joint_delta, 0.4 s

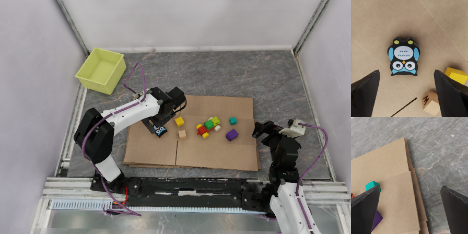R joints 2 34 7 13 3 23, 275 -288 117, 97 -1 -24, -10 -92 -38, 85. L joints -39 95 71 -65 -28 -89, 260 158 93, 29 36 -89, 77 -64 -1, 75. Camera -166 -6 977, 46 10 -88, 13 -99 -4

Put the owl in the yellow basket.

L503501485514496505499
